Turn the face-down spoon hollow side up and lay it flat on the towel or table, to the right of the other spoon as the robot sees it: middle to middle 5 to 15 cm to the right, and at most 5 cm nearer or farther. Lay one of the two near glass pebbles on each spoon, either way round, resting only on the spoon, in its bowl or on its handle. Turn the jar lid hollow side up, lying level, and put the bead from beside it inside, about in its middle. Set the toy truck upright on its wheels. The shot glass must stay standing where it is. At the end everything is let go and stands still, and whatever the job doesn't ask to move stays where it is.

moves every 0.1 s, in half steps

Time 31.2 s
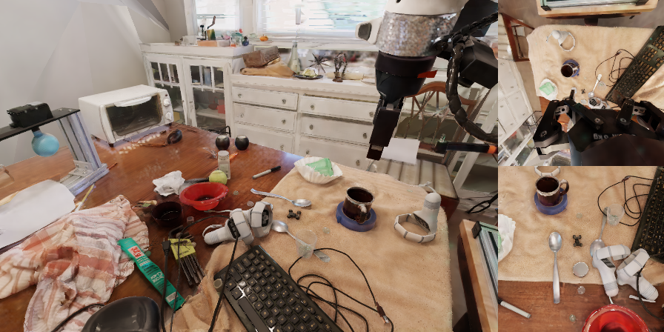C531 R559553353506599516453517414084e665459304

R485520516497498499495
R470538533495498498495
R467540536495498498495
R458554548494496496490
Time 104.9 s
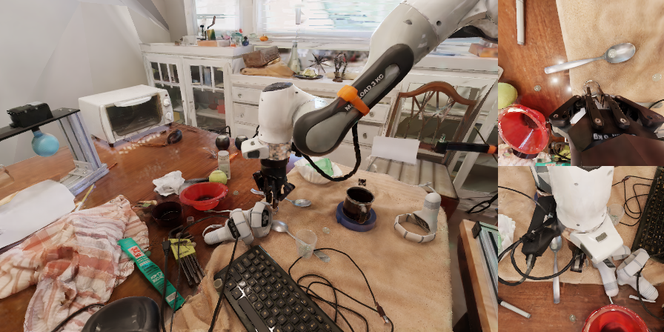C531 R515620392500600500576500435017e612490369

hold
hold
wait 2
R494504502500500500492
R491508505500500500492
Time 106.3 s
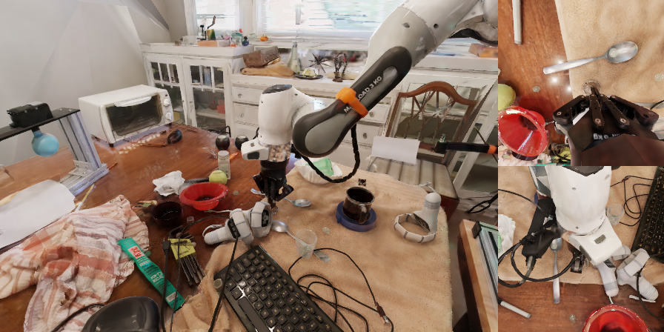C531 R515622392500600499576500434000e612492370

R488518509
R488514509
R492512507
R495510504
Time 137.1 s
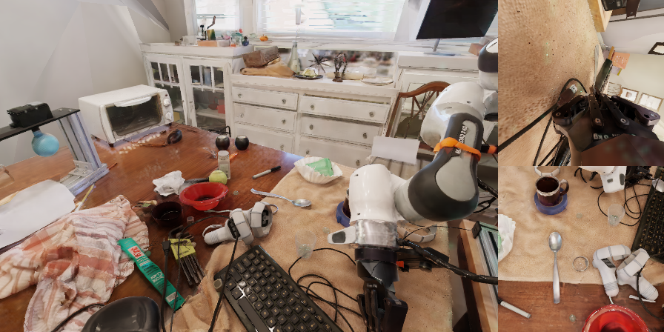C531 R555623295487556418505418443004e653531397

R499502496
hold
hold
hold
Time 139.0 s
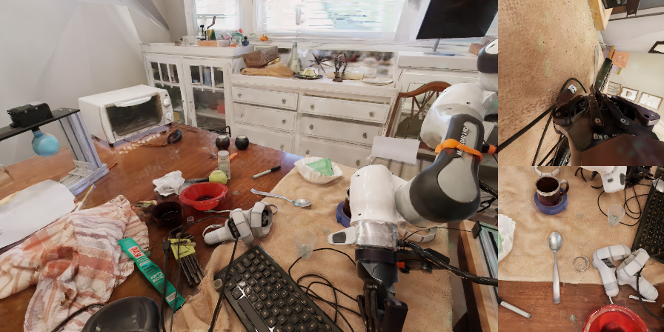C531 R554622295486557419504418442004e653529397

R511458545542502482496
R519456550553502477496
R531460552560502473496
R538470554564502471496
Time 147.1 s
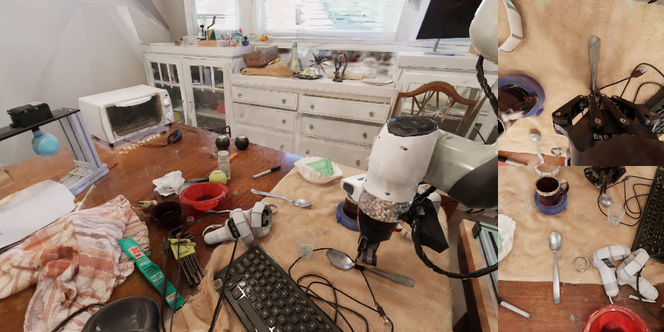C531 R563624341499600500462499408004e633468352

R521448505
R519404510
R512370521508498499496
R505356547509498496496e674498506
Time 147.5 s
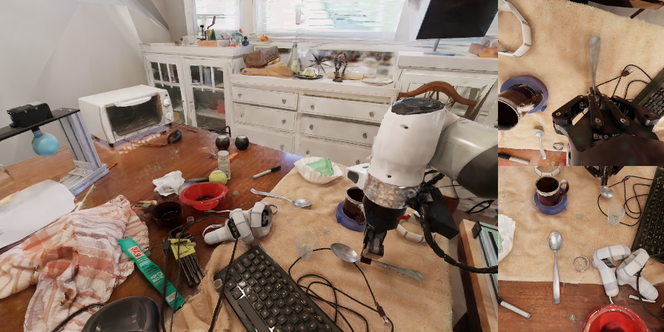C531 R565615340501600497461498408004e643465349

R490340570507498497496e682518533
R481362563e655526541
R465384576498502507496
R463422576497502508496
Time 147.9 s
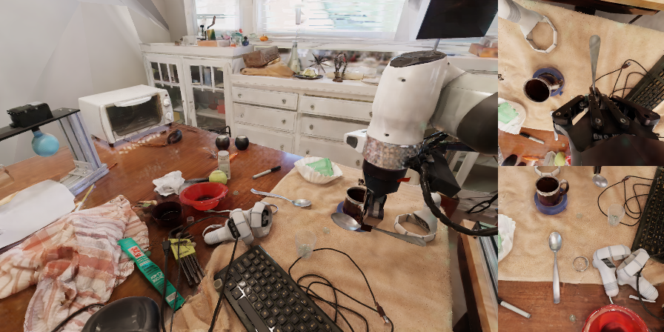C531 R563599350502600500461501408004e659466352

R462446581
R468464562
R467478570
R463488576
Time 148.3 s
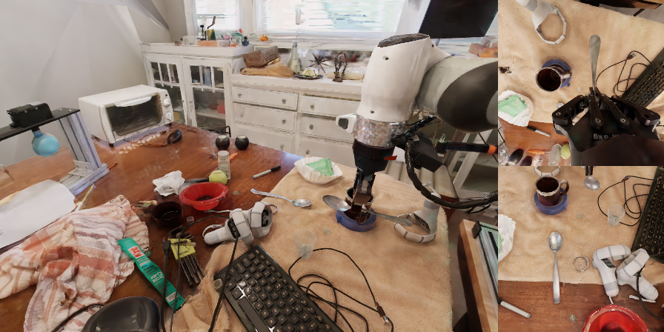C531 R560595359500600498460498408004e662468355

R458494591
R464494578
R459494582507498497496
R456496587507498497496
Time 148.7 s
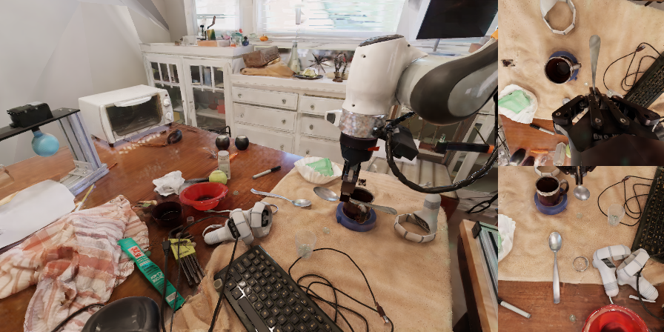C531 R557595368500600496460497408004e659469357

R452496600507498497496
R459492582507498497496
R457490585508498499496
R457490589507500497496
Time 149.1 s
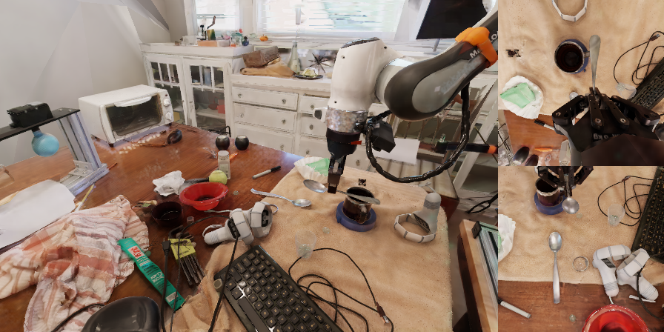C531 R553597380500600496460497409004e653471361

R455490601507500497496
R461488581507498497496
R456488581
R455490584
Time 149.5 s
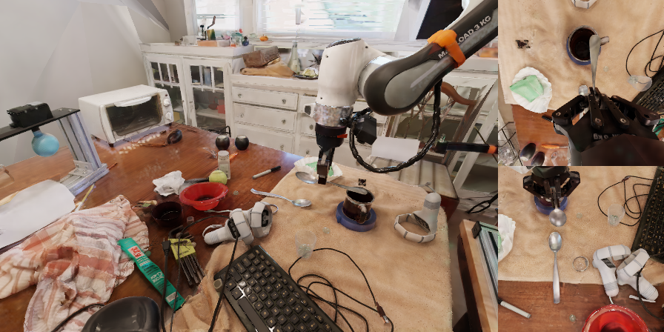C531 R549598391502600498459499409004e648473364

R451494596
R457494578
R454500582503498501496
R454508586
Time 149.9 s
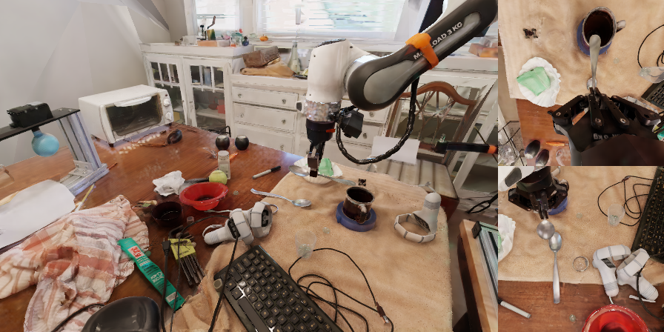C531 R546599402502600498459499409004e645478370

R449512597
R455508579e463542538
R455522573e459548539
R457536572
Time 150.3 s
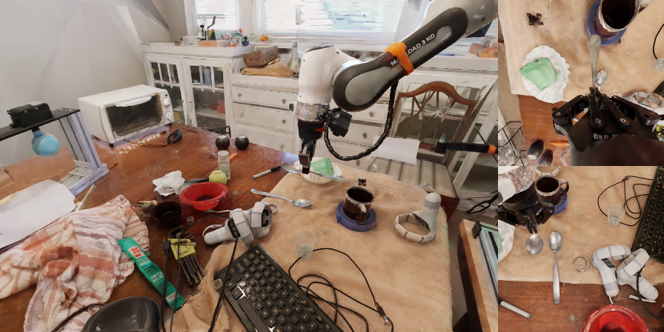C531 R542603412502600497458498409004e642484376

R455546577
R460536563
R462542553
R469544542
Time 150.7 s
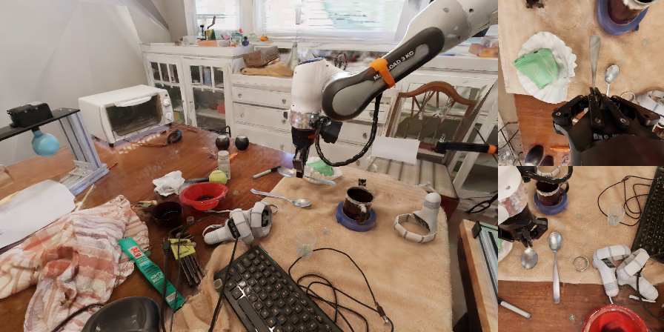C531 R540612418502600497459498409004e638491381

R472544539
R471540535506498500496
R470526533507500502496
R469518531508500503496
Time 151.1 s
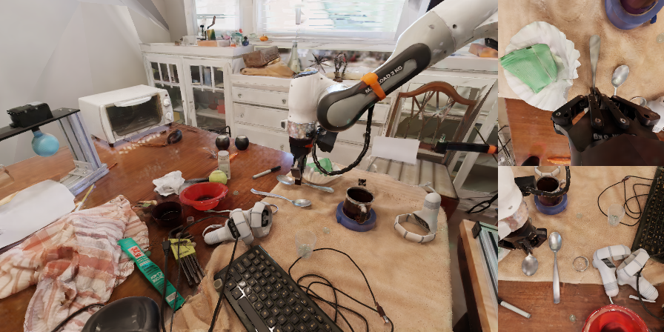C531 R540620419504600496459497409004e635497384

R470510529508500503496
R472508528508500505496
R471506526508500505496
R471500526508500505496e482504498
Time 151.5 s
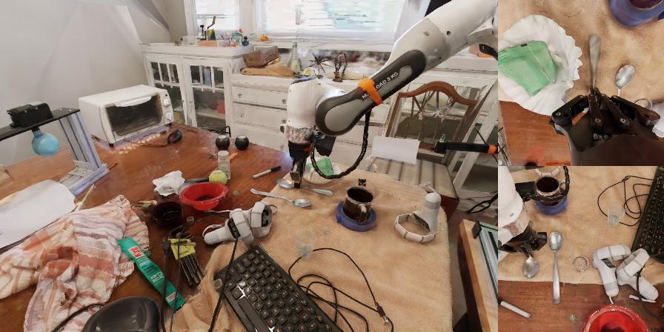C531 R540623420504600495459497409004e634499385

R471500526510500505496e481502496
R471500524510500505496
R470500522509500507496
R470498522509500507496
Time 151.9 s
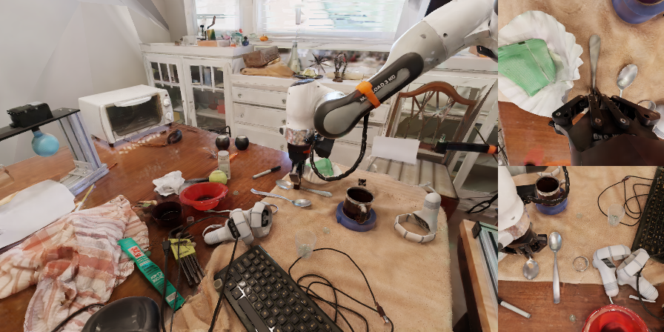C531 R540625420505600496460498409004e633500385

R472496521509500507496
R474496521508500505514
R474496521508500505511
R474496521508500505510
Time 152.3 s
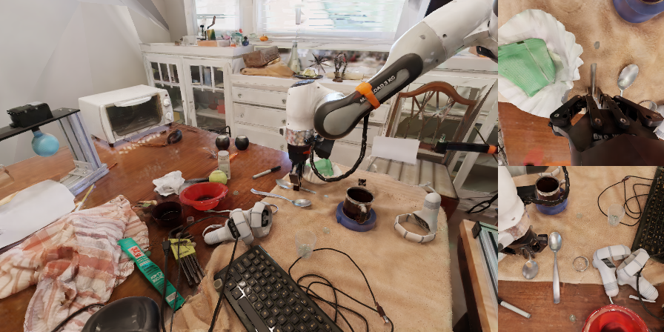C531 R539625420504600496460498409015e633500385

R474492521508500505500
R477490519508502505500
R484492515505502502500
R492496507
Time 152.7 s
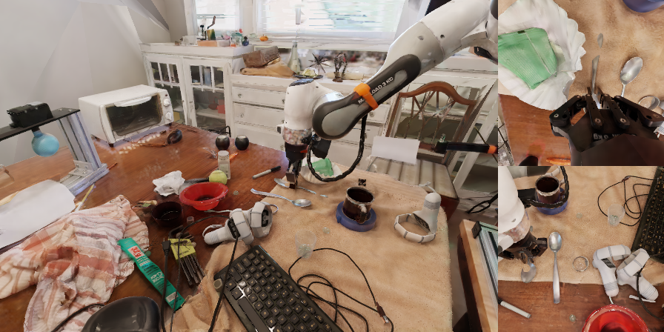C531 R536624423502600499460500408015e632500385

R497498503
hold
hold
hold
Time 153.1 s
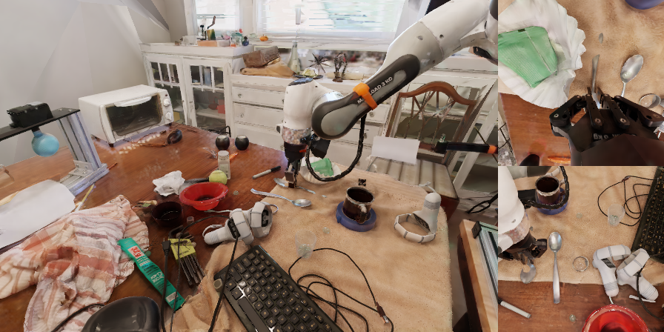C531 R536624423502600499459500409015e631500385

hold
hold
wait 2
R502476499
R502450499
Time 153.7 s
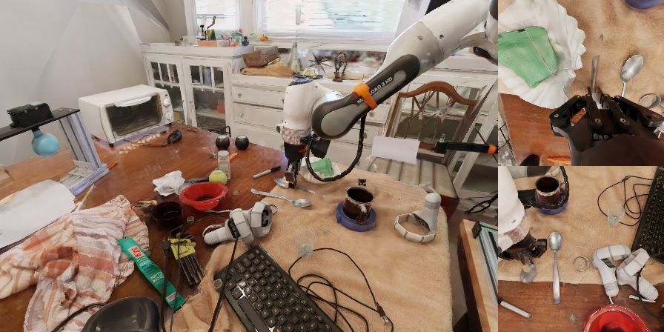C531 R536624423502600500459500409015e632500385

R511438472500488500500
R524428444498474501500
R532442443497474497500
R547454426499466496507
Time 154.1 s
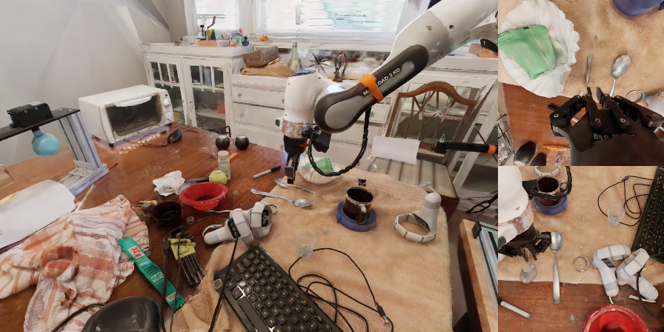C531 R534617419499600500466500406016e634496383

R554466413498458494507
R550472419499460496505
R552474412499456498500
R551476410500452500500
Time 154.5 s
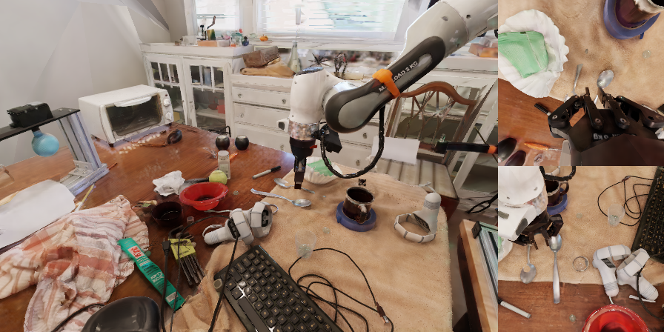C531 R538615408501600499483499401022e637491381

R548480424500458500500e529442457
R548482419502456499508e527440453
R551484414503452501508
R545484423503458501506
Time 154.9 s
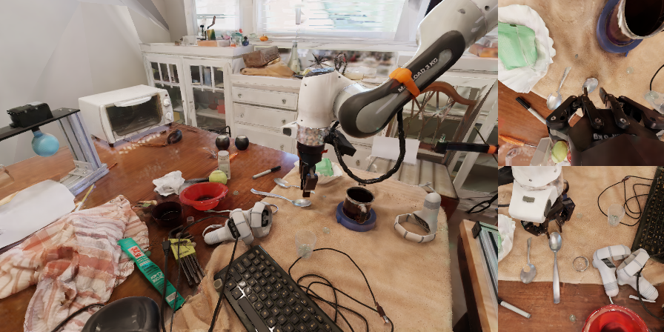C531 R541614397500600498503498400030e640486377

R548484419503456501500
R551488416504452500500
R546490429504458500500
R546494429504460500505
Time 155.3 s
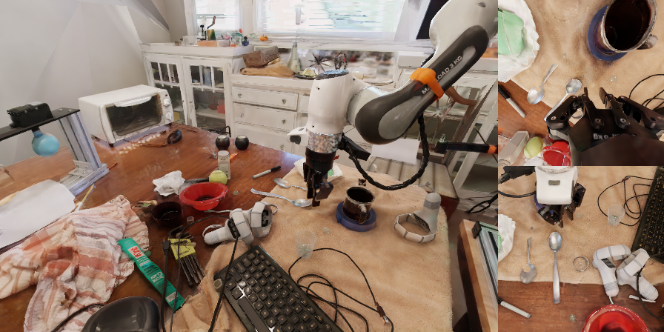C531 R544613387500600498519498402030e643483375

R544494436503462501505
R542496441503464501500
R538496449502468499500e512464463
R534496466504476499500e508468465
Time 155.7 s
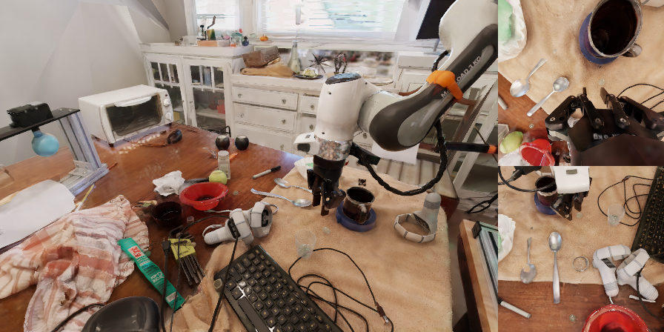C531 R548614378500600498535498406035e644480372

R530498471504478500500
R527498477504480500500
R526500477503482501500
R526502477503482501500
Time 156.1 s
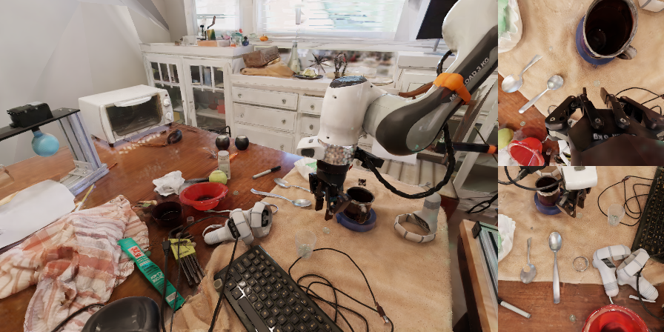C531 R549614375500600499541499409035e644479371

R524502480503484501500
R524502480503484501500
R523500481503484501500
R520498486502488499500
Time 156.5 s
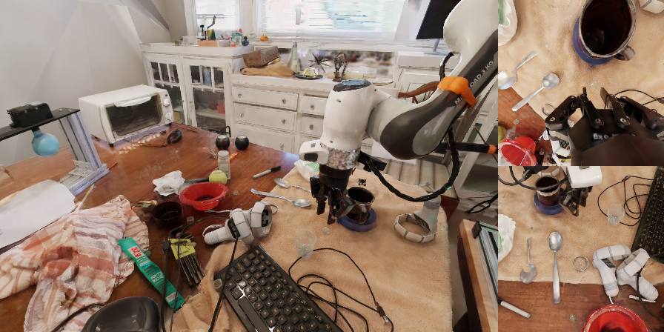C531 R550615372500600499545499411035e644479371

R520496490502490499500
R518494495503492501500
R518494495503492501500
R518494495503492501500
R518494495502492499500
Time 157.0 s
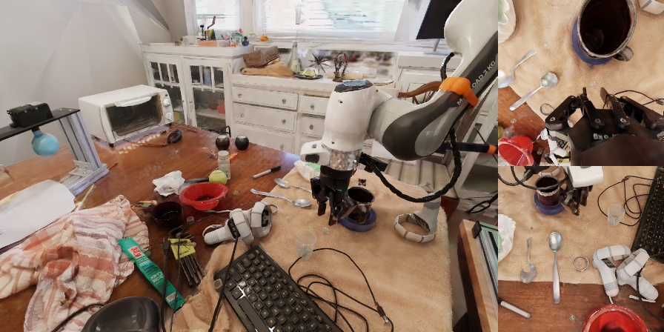C531 R551615371500600499547499412035e644479371

R516494498502494499500
R511494500
R506496500
hold
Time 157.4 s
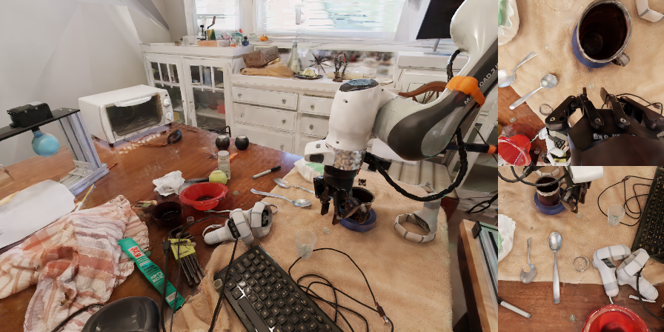C531 R553615372500600500549500413035e645477369

hold
R497500497
R497500497
R497500497
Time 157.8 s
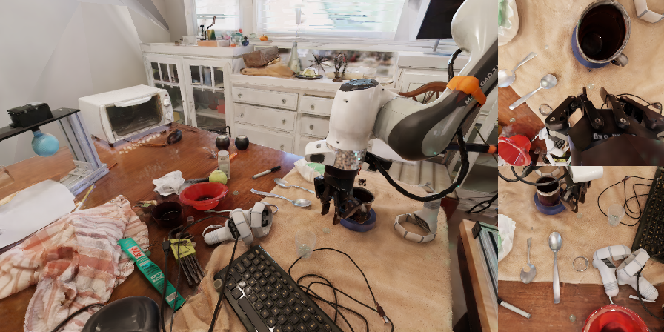C531 R553615371500600500549500413035e645477368

R496500500
R496500500
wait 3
R497520499
R497536499
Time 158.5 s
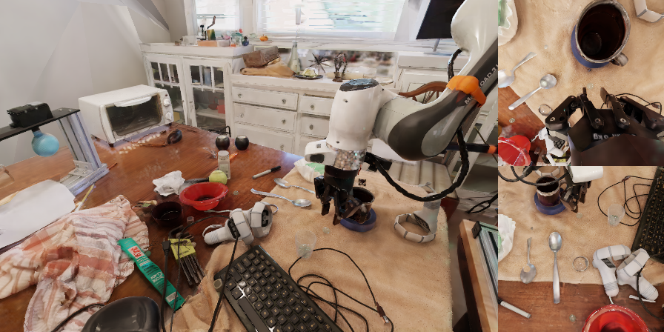C531 R553615371500600500548499413035e645477369

R497546497
R496550500
R494548500
R492542501
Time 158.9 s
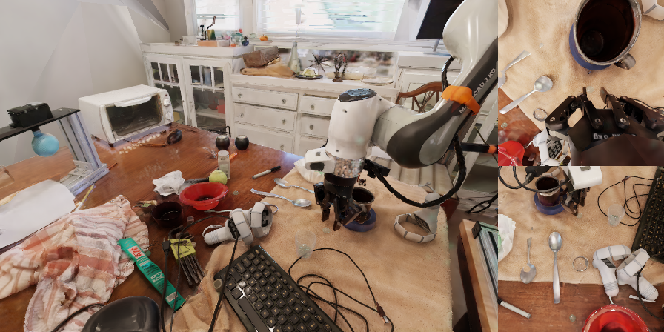C531 R554620371501600499550499413035e642479370

R492534501
R492530501
R492530501
R492526501
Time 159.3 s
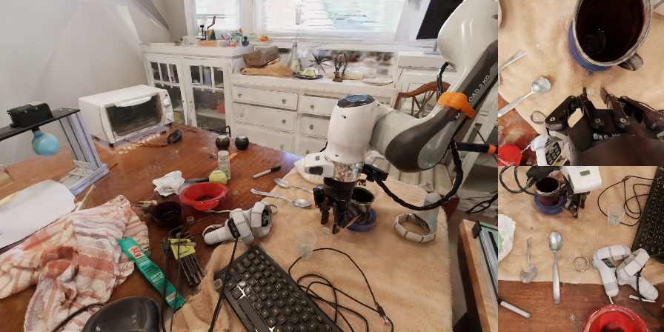C531 R553623371501600499550499413035e641481372

R492528501
R492530501
R492528501
R494524500
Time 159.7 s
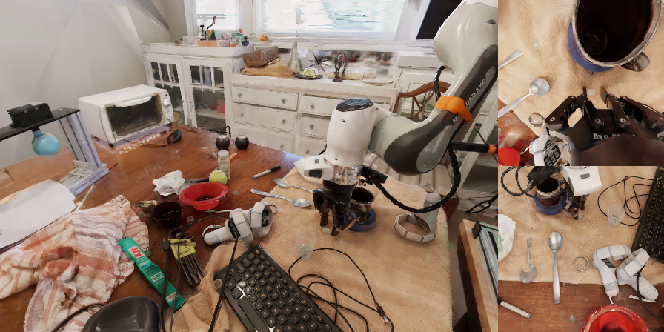C531 R553625371501600499550499413035e640482373

R494520500
R494516500503504501466
R494516502503504501466
R494516502503504501468
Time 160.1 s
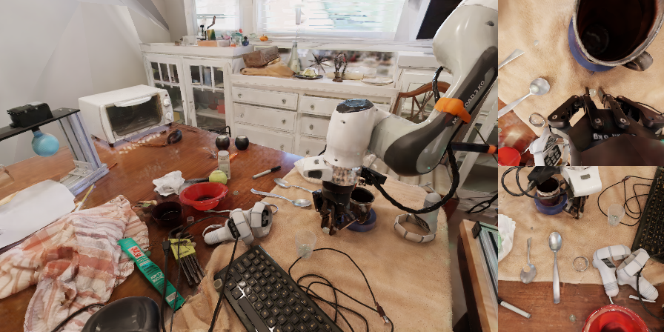C531 R553625371500600500550500413021e640482374

R496516500500504500477
R499516496500502500482
R501514497498502501482
R501514497497502499482
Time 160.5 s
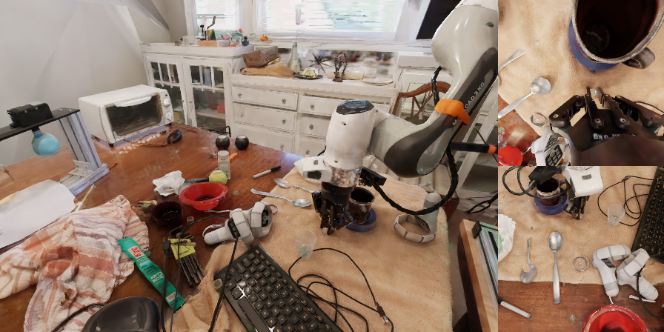C531 R552625371500600501549501413018e639482373

R501514497
R501514497
R503514497
R503514497
R503514497
R503514497
R503514497
R503514497
R503514497
R503514497
R503514497
R503514497
R503514497
R503514497
R503514497
R503514497
R503514497
R501492502497498499490
R498470505
R488456530497490499490
R482442554497482499490
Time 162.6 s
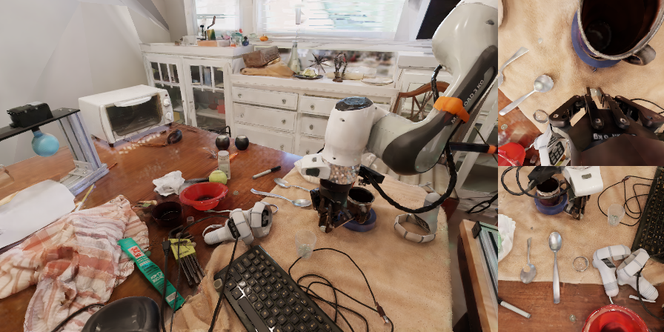C531 R550623373498600501550502413018e640482373

R482440571499478496490
R479446581499474496490
R478456581496474495490
R473462581494472496490
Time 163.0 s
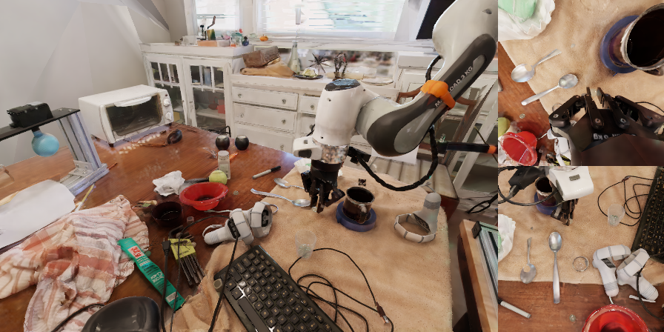C531 R546616386498600503558503419018e642482374

R480474555494478496490e505520519
R478478554492478497490e502524523
R475480559494476496490
R470480573493474494490
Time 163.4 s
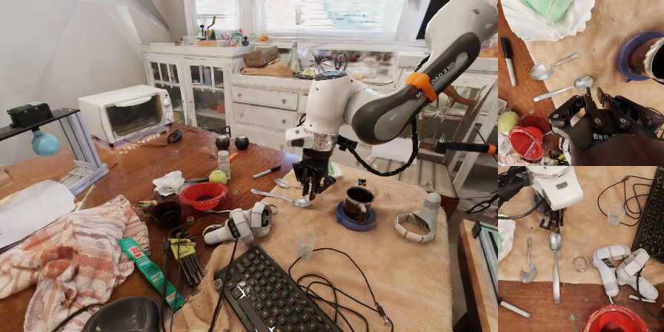C531 R542614396498600503566504425018e643486377

R476484556493480494490
R473486559493480494490
R470488563494476496490
R467488575494474496490
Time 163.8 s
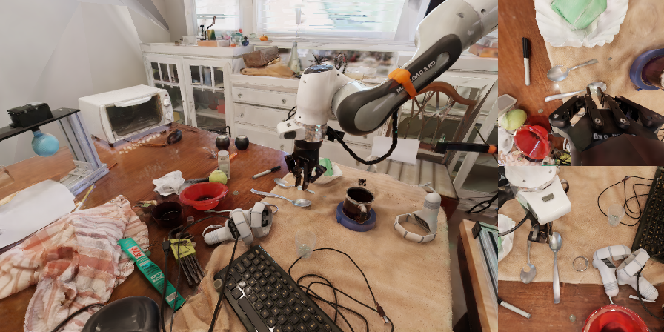C531 R539613404498600503571503430018e641490380

R473488558494478496490
R470492561492478497490
R467494566492476497490
R464494578494474496490
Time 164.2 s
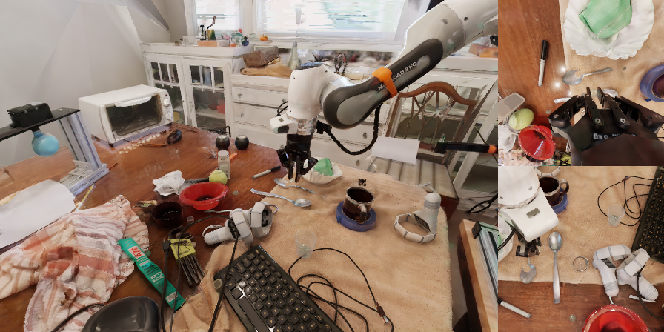C531 R534612416499600503579503438018e639496384

R471492558494480496490e467534515
R473502553492482497490
R474510544492482497490
R479510540492482497490
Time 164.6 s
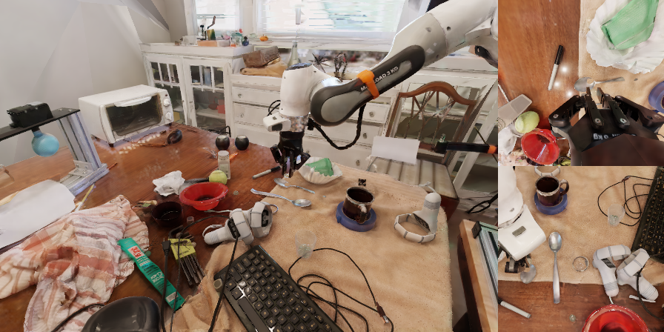C531 R531614424499600503583502444018e635501386

R485516527493486498490
R490518514493490498490
R496518506495494498490
R497514503497494497490
